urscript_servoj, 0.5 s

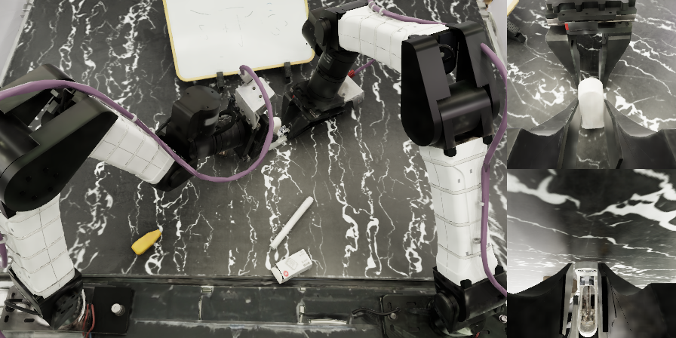R joints 22 136 106 -66 -20 77, 358 -63 12, -21 27 -94, -82 -57 2, 26. L joints -39 109 39 51 17 5, 327 -19 50, 52 -80 -31, -84 -55 0, 23. Camera -108 7 707, 47 0 -88, 2 -100 1
servoj([0.3897, 2.3756, 1.8525, -1.1452, -0.3420, 1.3488]) # right
rq_move(181) # right
servoj([-0.6847, 1.8966, 0.6744, 0.8940, 0.2927, 0.0943]) # left
rq_move(190) # left

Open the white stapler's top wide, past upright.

servoj([0.3482, 2.3684, 1.8637, -1.1299, -0.2721, 1.3222]) # right
rq_move(255) # right
servoj([-0.6503, 1.9016, 0.6370, 0.9936, 0.3556, 0.0922]) # left
rq_move(199) # left
